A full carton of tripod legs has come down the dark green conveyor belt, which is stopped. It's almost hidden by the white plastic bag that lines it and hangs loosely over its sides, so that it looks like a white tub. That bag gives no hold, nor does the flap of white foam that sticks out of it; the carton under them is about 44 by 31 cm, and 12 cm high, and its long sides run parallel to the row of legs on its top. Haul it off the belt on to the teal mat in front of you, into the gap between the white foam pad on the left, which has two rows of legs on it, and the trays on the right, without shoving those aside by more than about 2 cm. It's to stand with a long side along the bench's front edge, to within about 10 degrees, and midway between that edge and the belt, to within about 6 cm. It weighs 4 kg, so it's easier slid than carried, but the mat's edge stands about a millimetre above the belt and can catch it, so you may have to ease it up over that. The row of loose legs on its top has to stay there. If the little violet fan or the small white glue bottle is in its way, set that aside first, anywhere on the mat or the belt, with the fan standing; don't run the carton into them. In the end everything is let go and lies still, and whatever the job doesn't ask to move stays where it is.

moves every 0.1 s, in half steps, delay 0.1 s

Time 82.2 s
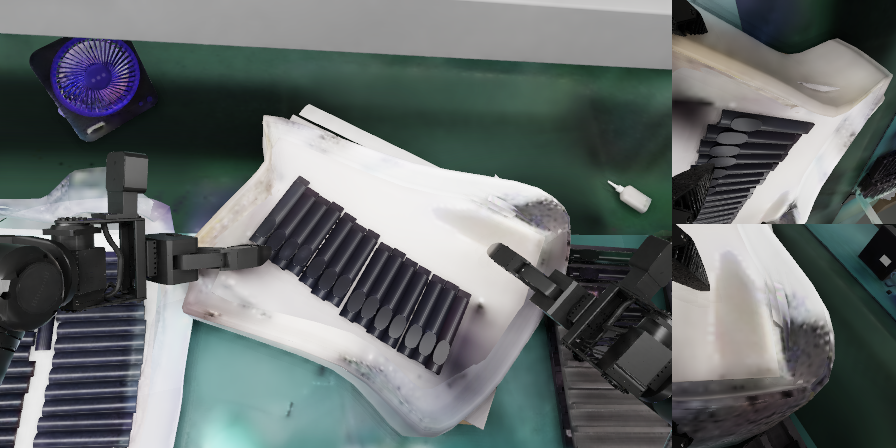C568 R588680307480575563580550467093e646626192 L493678306573559533568432471093e432612212

R486486505502494504500 L523498464494504494500
R486486505504494504500 L523498464494504494500
R486486505504494504500 L523498464494504494500
R486486505502496506500 L523498464494504494500
R486486505502496506500 L523498462494504494500
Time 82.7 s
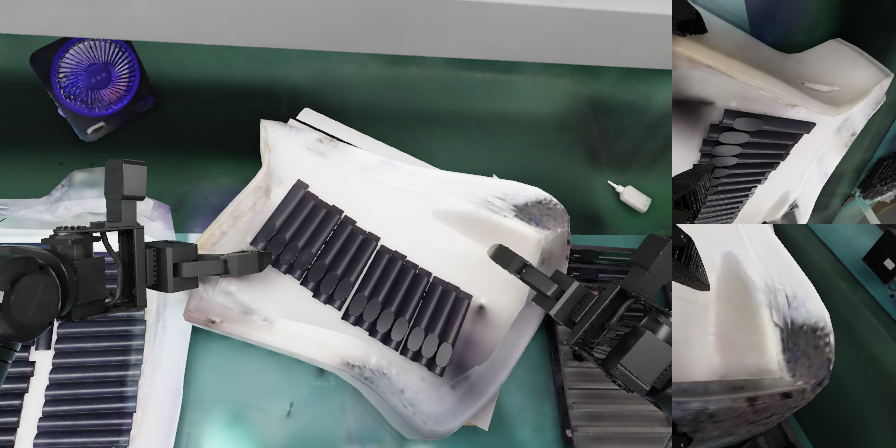C568 R588680307478575563581550469093e647625193 L493677304573560534568432473093e432611210

R486486505502494504500 L523500464494504494500
R484486503504494504500 L523500464494504494500
R484486505504494506500 L523500464494504494500
R484486503502494506500 L523500462492502495500
R484486503502494506500 L523500462492502495500e509508483
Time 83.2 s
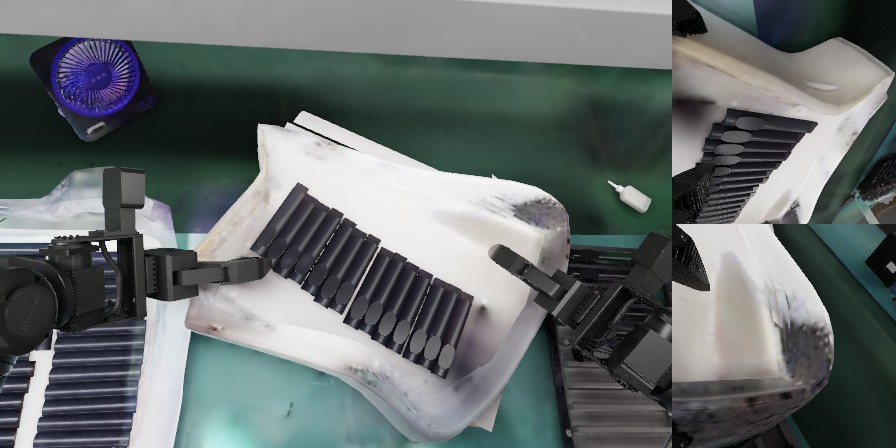C568 R588680306476575562582550471093e648625193 L493677302572560534569432474093e432611207

R484486503502494504500 L523502462494504494500
R500500500500500500500 L500500500500500500500
L500500500
hold
hold
